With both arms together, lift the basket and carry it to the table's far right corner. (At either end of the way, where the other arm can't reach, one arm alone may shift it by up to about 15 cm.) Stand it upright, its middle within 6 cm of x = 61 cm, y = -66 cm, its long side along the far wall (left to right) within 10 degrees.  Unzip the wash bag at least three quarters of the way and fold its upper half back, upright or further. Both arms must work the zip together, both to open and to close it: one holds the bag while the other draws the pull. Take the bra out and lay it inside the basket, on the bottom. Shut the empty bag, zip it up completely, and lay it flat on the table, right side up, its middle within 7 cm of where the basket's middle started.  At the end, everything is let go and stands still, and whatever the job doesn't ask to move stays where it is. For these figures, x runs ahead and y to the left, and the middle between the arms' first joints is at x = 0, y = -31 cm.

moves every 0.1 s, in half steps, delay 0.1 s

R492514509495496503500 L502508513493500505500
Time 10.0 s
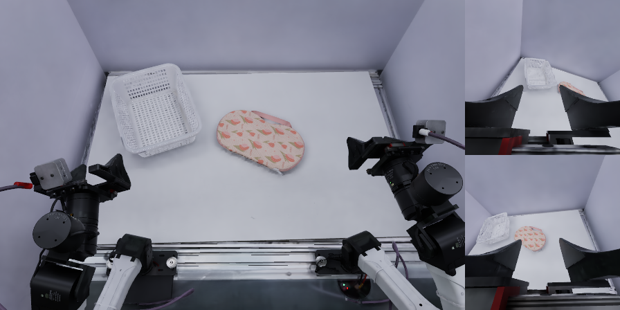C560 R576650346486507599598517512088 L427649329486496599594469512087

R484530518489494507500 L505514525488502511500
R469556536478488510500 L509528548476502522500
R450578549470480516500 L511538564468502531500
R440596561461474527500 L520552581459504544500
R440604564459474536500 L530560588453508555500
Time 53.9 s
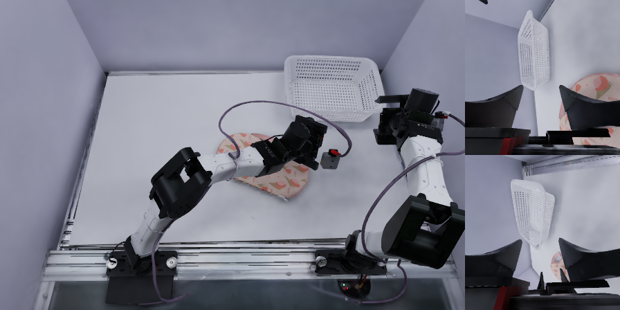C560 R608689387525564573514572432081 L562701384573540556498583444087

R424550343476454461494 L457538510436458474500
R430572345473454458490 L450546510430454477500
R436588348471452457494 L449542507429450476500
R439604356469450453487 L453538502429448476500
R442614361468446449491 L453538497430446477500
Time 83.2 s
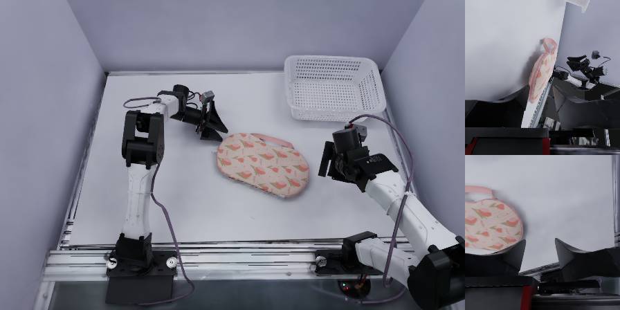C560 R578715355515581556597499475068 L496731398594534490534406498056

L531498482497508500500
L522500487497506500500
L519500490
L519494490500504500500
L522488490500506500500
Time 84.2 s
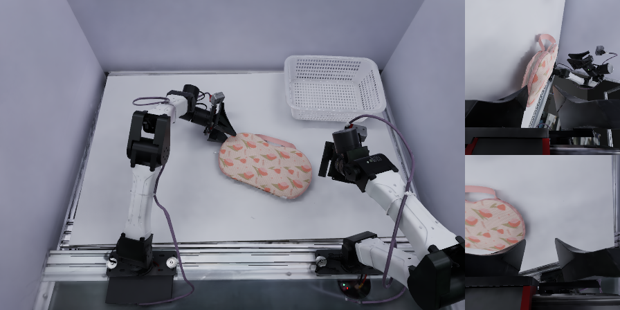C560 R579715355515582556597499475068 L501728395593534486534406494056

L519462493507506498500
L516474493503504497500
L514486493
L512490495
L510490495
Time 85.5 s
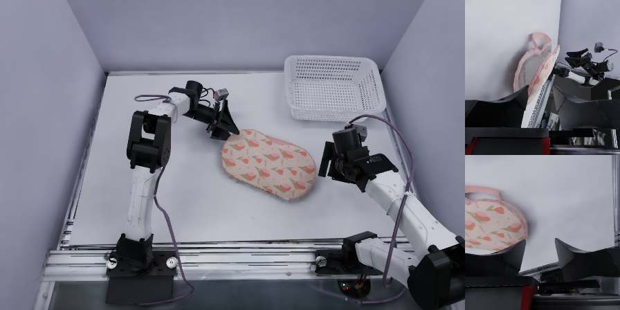C560 R578715355515582556597499475068 L504724394593534485533406491056

L500494503
L499494502
hold
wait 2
L500490494508502497508
L499484489515504495508
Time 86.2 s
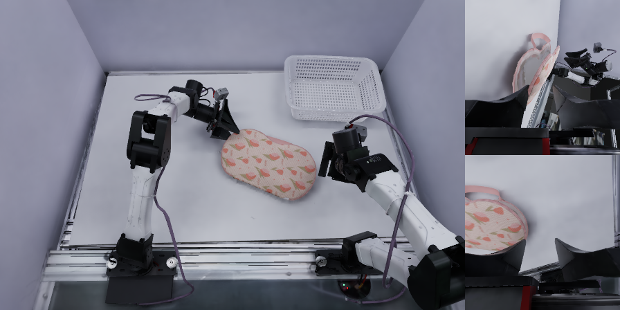C560 R578715355515582556597499475068 L504723394593534485532406491058

L498478480523506491506
L498482475531510492500
L496488470539514491500
L498494469545518491500
L497496461549520492500
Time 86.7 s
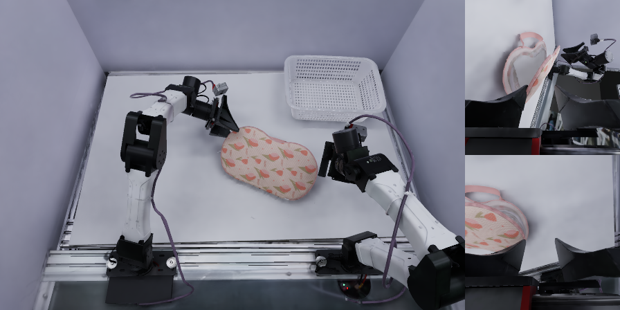C560 R578715355515582556597499475068 L503715391594532486527408471064

L495494456552524492500
L495492451559526493500
L493490447562528492500
L489494436565528495500
L486496433566530496500
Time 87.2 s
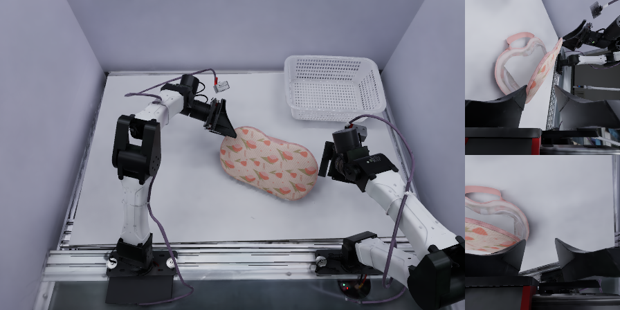C560 R578715355515582556597499475068 L502708384594531484516421441064

L485500432570530502500
L482506435571530506500
L479518435573528513500
L475528437574526518500
L473538440573522523500
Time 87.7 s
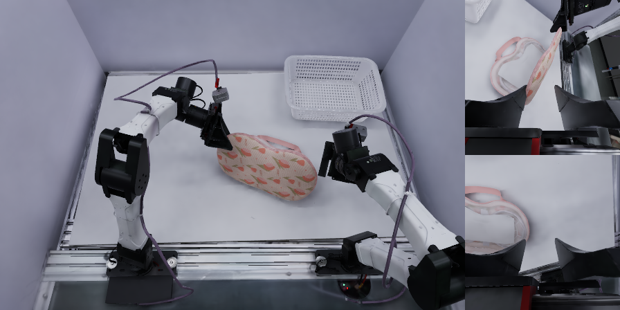C560 R578715355515582556597499475068 L501699371592536483501454411064

L472544444574520524500
L472550453577514527500
L472554462579510528500
L474556472579506528494
L475556484577502527494
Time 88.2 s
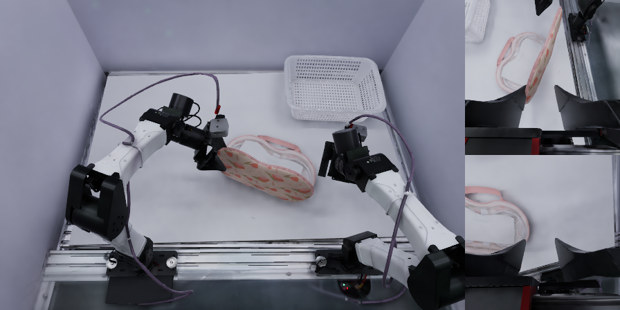C560 R578715355515582556597499475068 L497698355587549492492496400063

L477558496564496521493
L479556506555492513500
R474510515496506505496 L483550520539490510500
R447520528491512508500 L488546526526492509500
R425528541488518511492 L505536534511492512500
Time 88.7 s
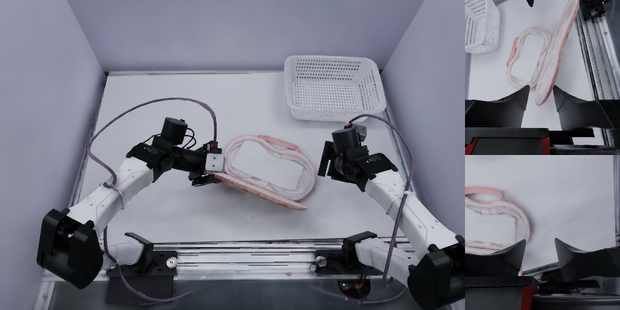C560 R575715357513582555597501475066 L494701349585552506491526404057

R420536545487524512494 L517536533500494516500
R434532541491528511493 L524538531489494516500
R443516538497528510500 L526532538481492513500
R457506535502524507500 L518530537480490512500
R471508525500520503500 L512532529480490512500
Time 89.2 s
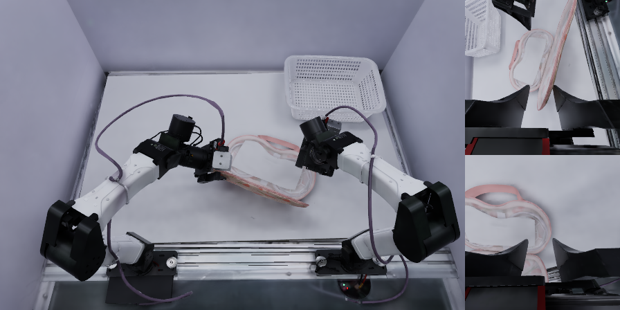C560 R560722364512589544594505465058 L499700352585553504490523403057

R490506512500514500500 L507536519485492511500
R502502507501510498500 L503536515488494511500
R509500502503508497500 L500536513491494511500
R511500499501506496500 L500536516494494510500
R511500499501504496500 L500536516494494510500
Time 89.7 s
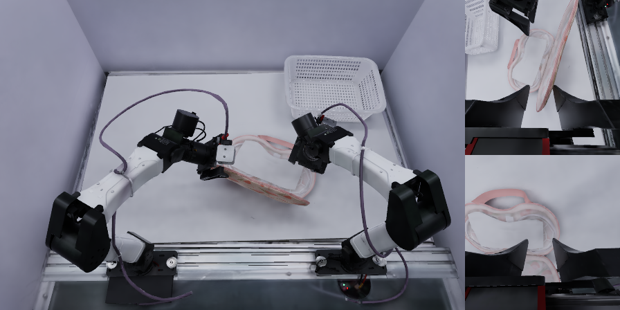C560 R557723366512589543592507461058 L500700353584554502491519402057

R511500499502504494500 L500534516494494510500
R511500499501502496500 L500532516495494509500
R510500498 L498520514499494507500
R505502497 L498506511
R505502497 L501500508
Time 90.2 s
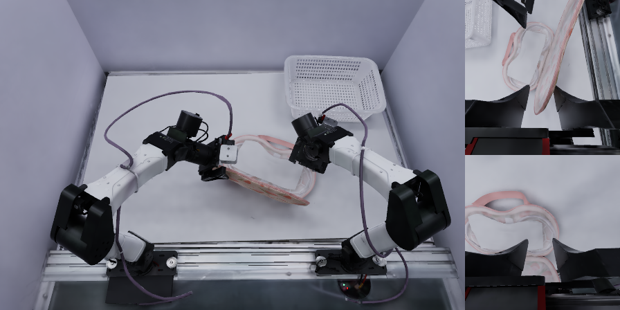C560 R558722366514589544591506460058 L500705354581558502492514401057

R504502495 L500498506
R504502495 L502496504
R504502495
R503502497
R504502495
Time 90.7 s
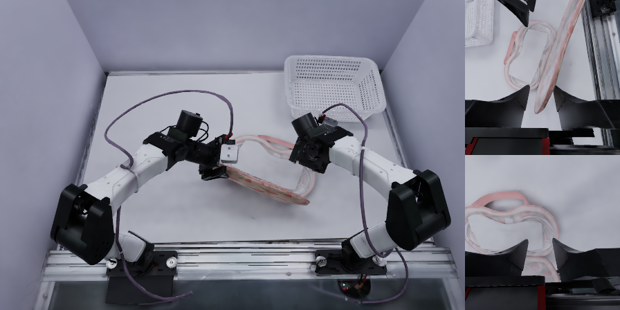C560 R558722366514589544591505460058 L500705355581558503493515401057

R503502497
R503502497
R503502497
R503502497
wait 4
R490516497500504500500
R478532495500506500500
R471546494500510500500
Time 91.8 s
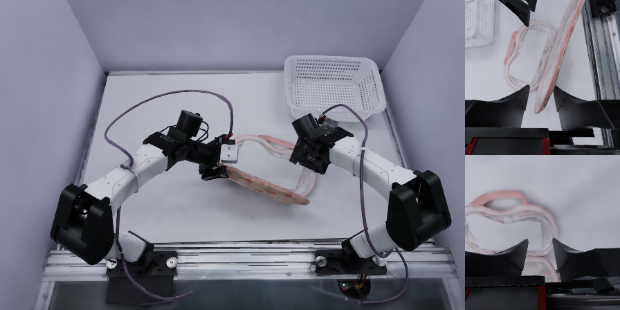C560 R558724364515589543591504459058 L500705355581558503493516401057

R462554499502512501500
R469556505503510500500
R481552510504510501500
R488546514504508501500
R488544514506506502500
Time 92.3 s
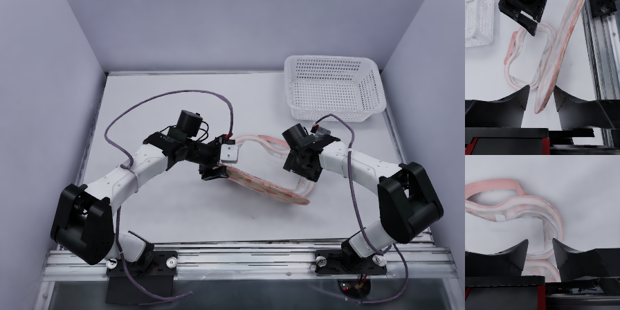C560 R555732363517590541590503457058 L500705355581558503493516401057

R488534514506504502500
R490524512504504501500
R490512512504504501500
R491510511
R492510509503504500460
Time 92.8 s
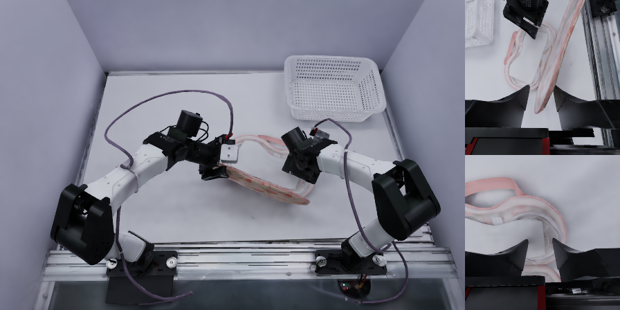C560 R555735364516589542590504456057 L500705355581558503493516401057

R492510509503504500460
R496510505501502498460
R494512498498500499479
R493510496497500500485
R488510495496498502492
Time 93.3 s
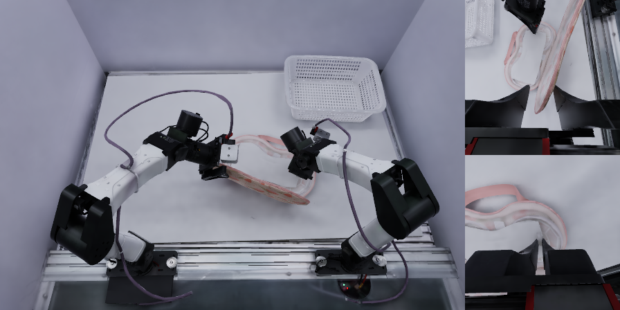C560 R555735365519588544589504454009 L500705355581558503493516401057

R488508495496498505492
R490508494496498505492
R490508494496498505492
R490508494496498505492
R490508494496498505492
R490508494496498505492
R490508494496498505492
R490508494496498505492
R490508494496498505492
R490506494496498505492
R490506494496498505492
R490506494496498505492
R487498497496498505492
R484488497496498505492
R479472500496498505492
R473456503496498505492
R457424513497490497492
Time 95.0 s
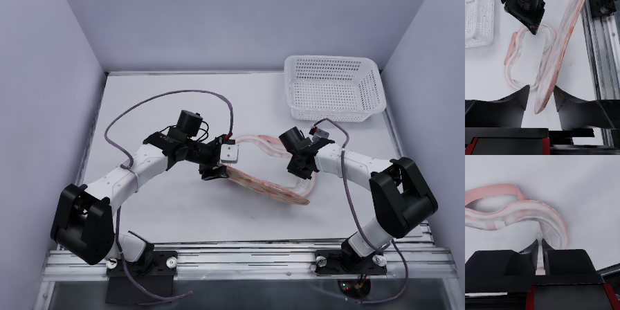C560 R554734365519588543589503454009 L500705355581558503493516401057

R445398521499482492492
R427376533500466479492
R428370535500454466492
R439364532498444453492
R452362525497440445492
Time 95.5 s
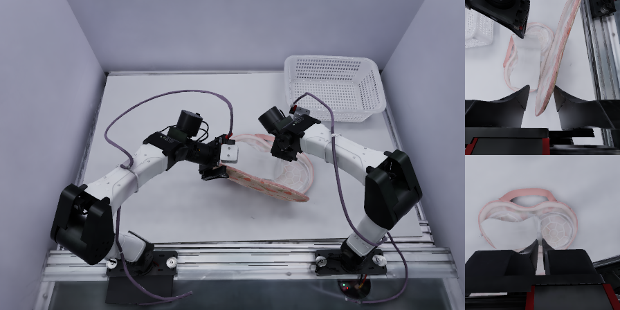C560 R535714374515586549596499472009 L500705355581558503493515401057

R477374515503440442492
R498386506508440438492
R517400499512440437492
R517398504515438436492
R514392512519438440492
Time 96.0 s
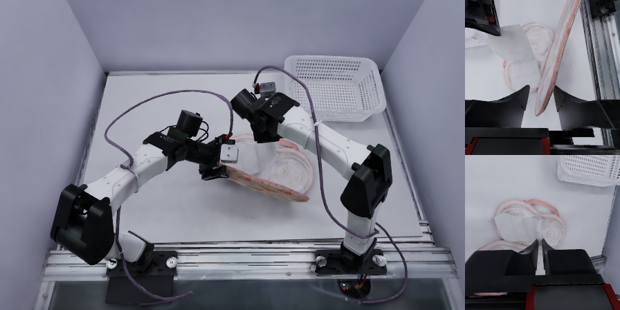C560 R527696377519578560596472506009 L500705355581558503493516401057

R508386515521436442492
R513388516521436442492
R513384519524436441492
R522380529526440446492
R524368539529442454492
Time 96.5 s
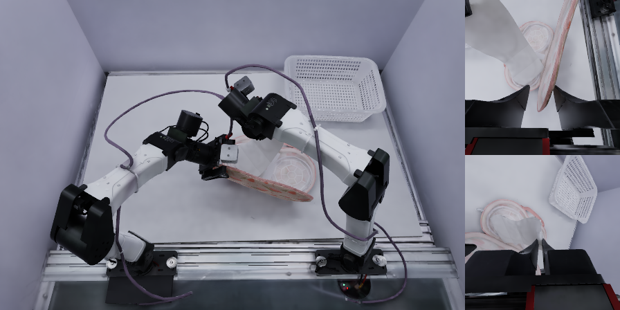C560 R526685379516568572573443537009 L500705355582558503493516401057

R550356561530454465492
R573354584532466472492
R600362607531476476492
R614372622529480478492
R607378621527476481492
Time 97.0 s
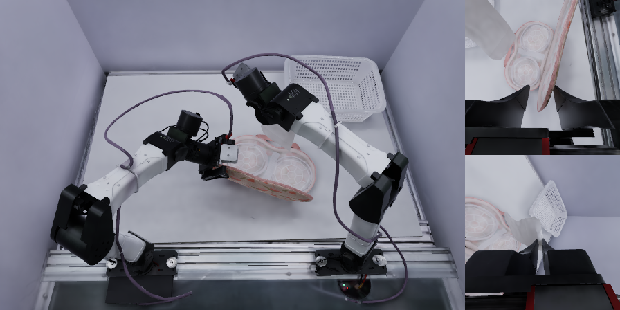C560 R539670394515557581552426543009 L500705355582558503493516401057

R599376619528472482492
R592382621530474486492
R588392625530476486492
R581416633529480488492
R576440644526484485492
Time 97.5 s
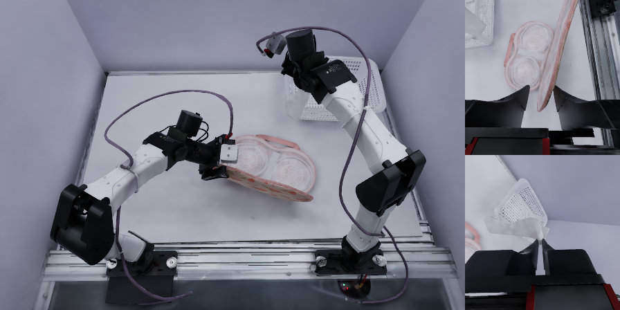C560 R561658416516548586541418539009 L500705355582558503493516401057

R568472642523488485492
R563486636522490487492
R550514614514498499492
R540536598507504511492
R529570577497510521492
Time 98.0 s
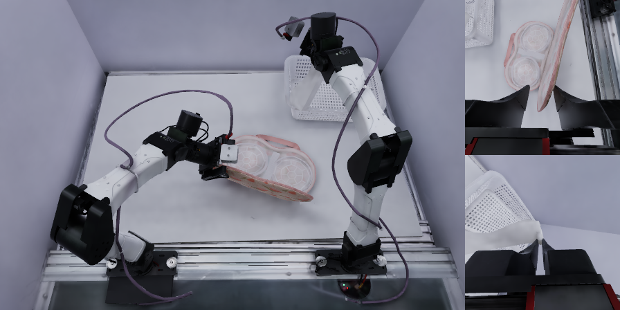C560 R576667440521545587536414536009 L500705355582558503493516401057

R528596563494514529492
R547604543493518533492
R562600532494522534492
R581594525498524536492
R591600523498526536492
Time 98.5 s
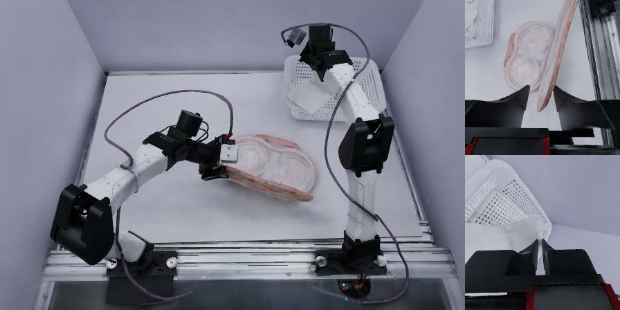C560 R583693448523558578552425541009 L500705355582558503493516401057

R592610521498522536492
R594610523498522536492
R595604518498520536492
R598594518501520535492
R586586516504516532492
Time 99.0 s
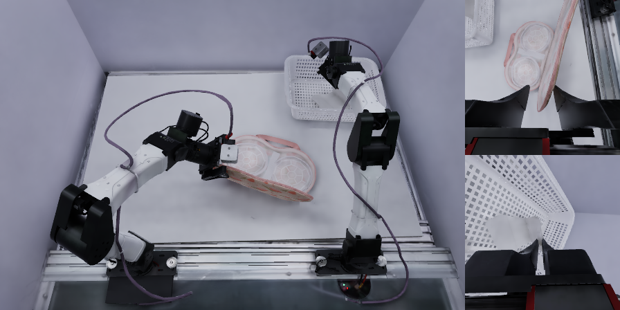C560 R603718449525569568570439536009 L500705355582558503493516401057

R576586513505514528492
R549572513506508521492
R532556515507506516492
R515532516508502512492
R510518513509500511492
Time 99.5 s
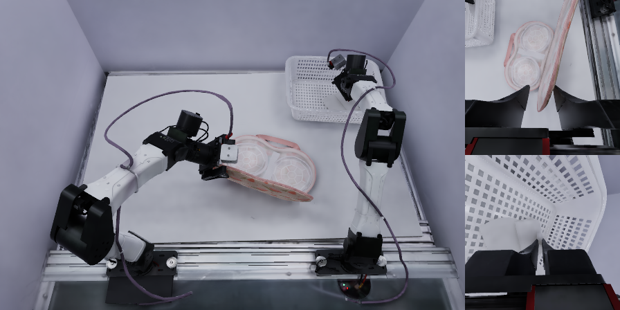C560 R614735448524573564579448531009 L500705355582558503493516401057

R508504512509500508492
R507496511508500507492
R504490511508498507492
R505490510506498505492
R508490509506498505492
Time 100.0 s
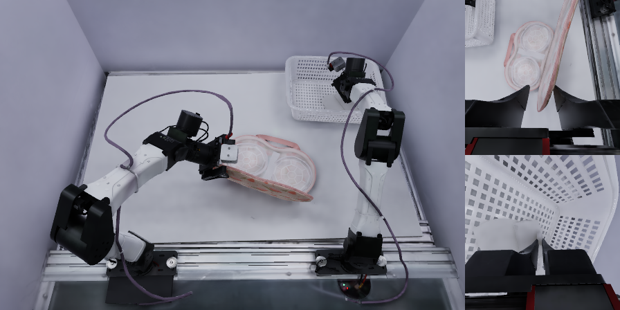C560 R614737449523573564580448530009 L500705355582558503493516401057

R505490510506498505492
R503490508507498504492
R503490508506500502492
R503490505
R502488504
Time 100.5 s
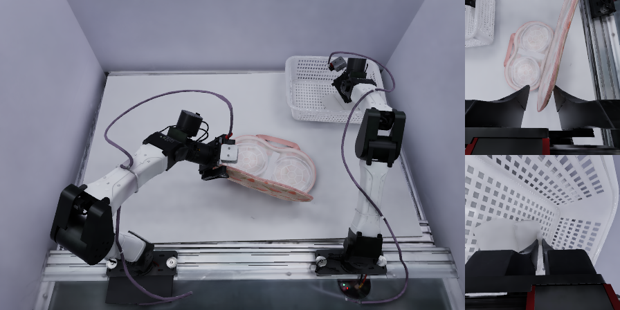C560 R614737449521572566581450530009 L500705355582558503493516401056

R502488504
R502490504
R500490503
R500490503
R500490503
R502490501
R500490503
R500490503
R500490503
R500492503
R500490503
R500492503
R500492503
R500492503
R500492503
R502494501
hold
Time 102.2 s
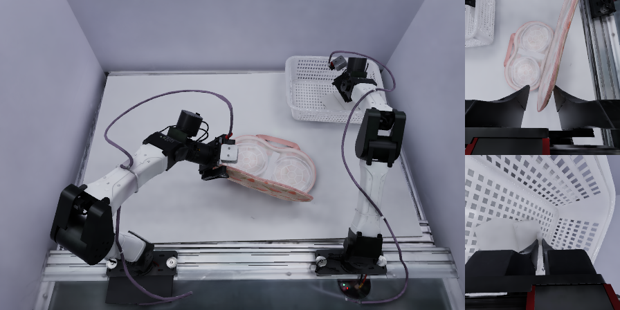C560 R614736450521572566581449529009 L500705355582558503493516401056

hold
hold
hold
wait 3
R498498499500500500532
R500498500500500500532
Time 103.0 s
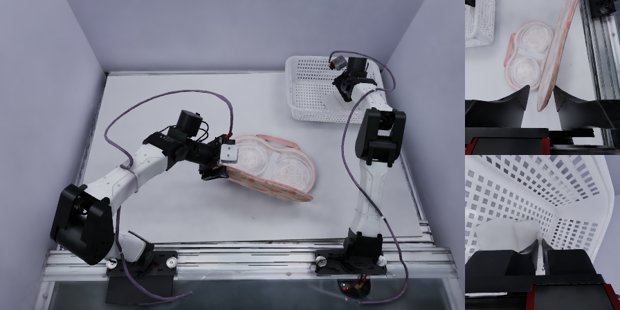C560 R614736450521572566581449529011 L500705355582558503493516401056

R500498500500500500529
R498502496
R498504496
R498504496
R498504496
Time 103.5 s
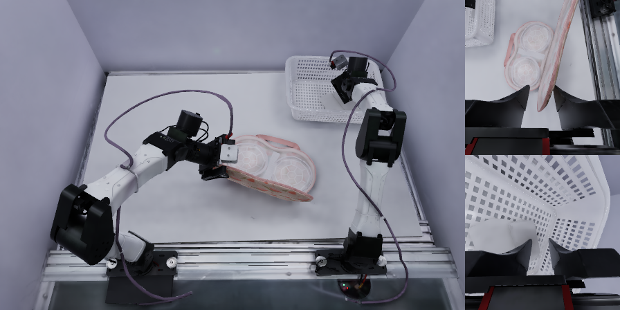C560 R615735450522571567581449528040 L500705355582558503493516401056

R498448499508500499500
R499394502517500499500
R494348495527500497500
R491320489534500497500
R474340454520504507500
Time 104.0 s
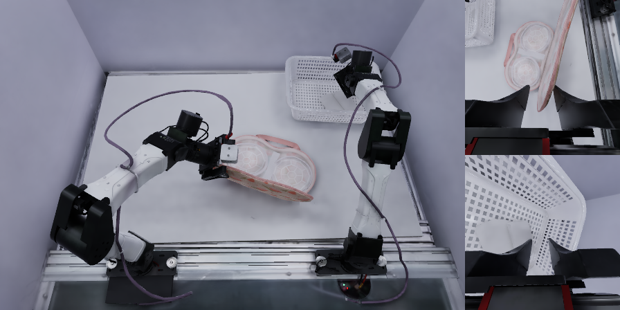C560 R615718450522565573581446523040 L500705355582558503493516401056

R457374427506508518500
R436418393489510528500
R419454367477510533500
R410492359473518540500
R413512362474528546500
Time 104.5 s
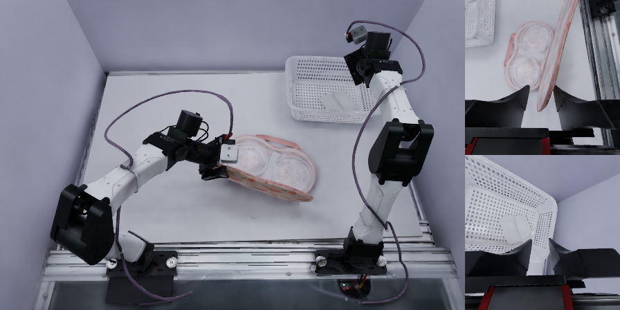C560 R607692433519564575588455516040 L500705355582558503493516401056

R425542370477544551500
R432566376477556554500
R438578379477566557500
R443576382479570556500
R450570373484560544506
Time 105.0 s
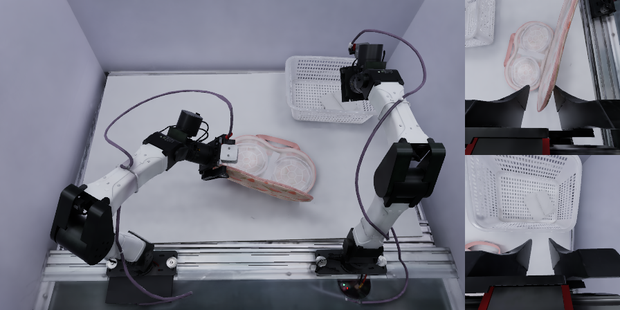C560 R593698409515577562599487492040 L500705355582558503493516401056

R457566363488550532506
R465562347492532519512
R471556346498520509508
R478554350500512503513
R480556354501508498508
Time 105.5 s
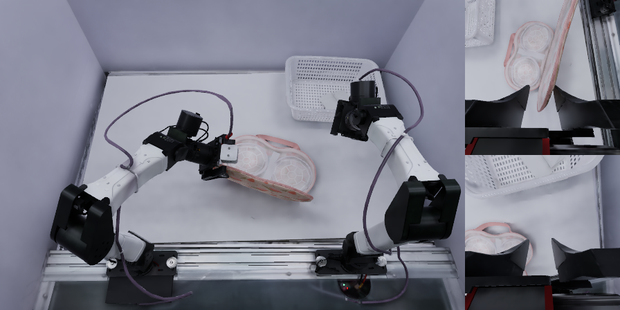C560 R586707378514582555596501474055 L500705355582558503493516401056

R484554371500506497511
R488554385498506496506
R495546414497506495507
R499546428491506492500
R504538456488506492500
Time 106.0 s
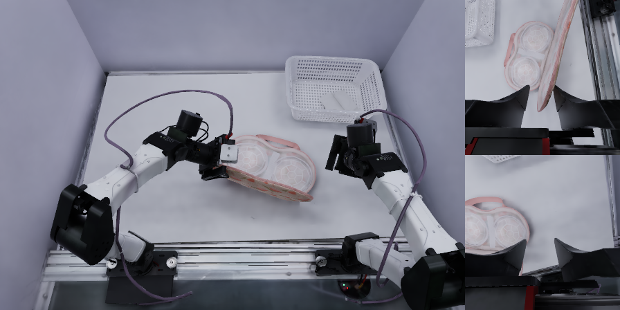C560 R582712357512579560596505473068 L500705355582558503493516401056

R508536472487506491500
R510532485487504491500
R510530488488504490500
R509530489488502490500
R509530489488502490500
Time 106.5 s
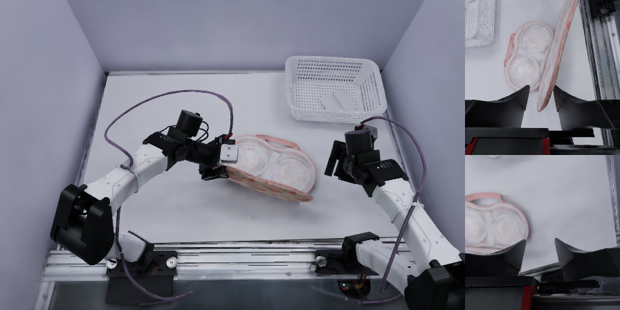C560 R582712355514579559596505472068 L500705355582558503493516401056

R508528491488502492500
R507518492493502496500
R503508497
hold
R502496501
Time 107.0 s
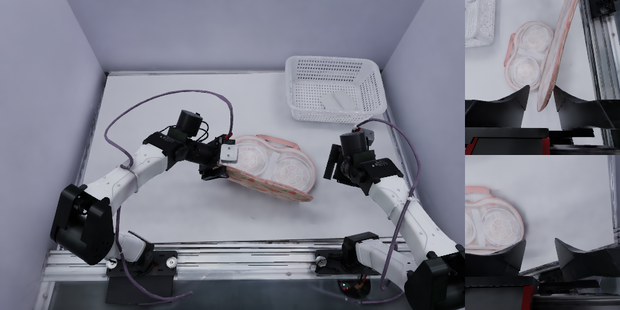C560 R583716353517582554596500471068 L500705355582558503493516401056

R499496502
R499496502
R499496502
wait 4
L500502513491500498500
L500502524484498497500
L501502535477498493494
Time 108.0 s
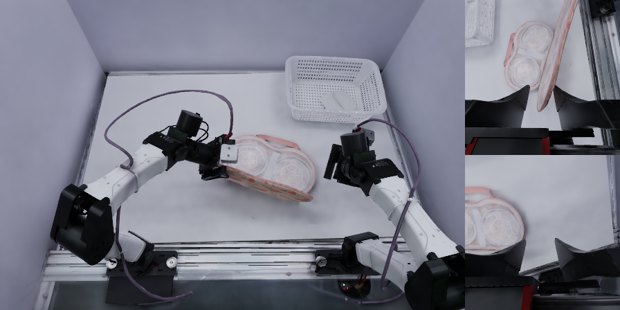C560 R583716353517582555596500471068 L500705356581558502493514401056

L502506538470498492494
L502504544455496488500
L507500548439494485500
L511500552429486481500
L512504547423478482500
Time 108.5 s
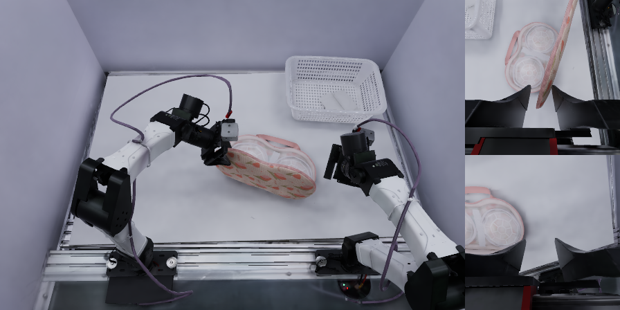C560 R583716353517582555596500471068 L501705368584554494498493400051

L516508537421468485505
L521508537420462486505
L526512541418454491509
L527516552421450493506
L526522559422446499505
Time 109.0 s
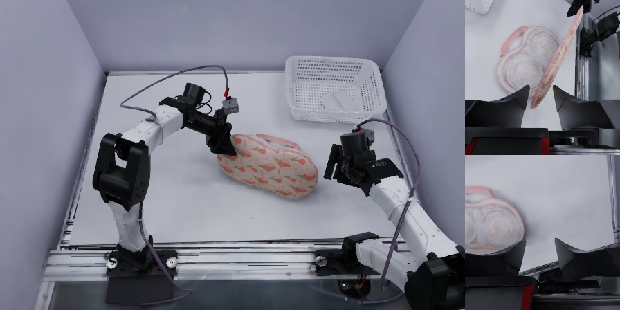C560 R583716353517582555596500471068 L504710376587548492519452414060

L525528566425444504500
L521536568428442510500
L517546567430442517500
L513554559435442521500
L510558553438444526500
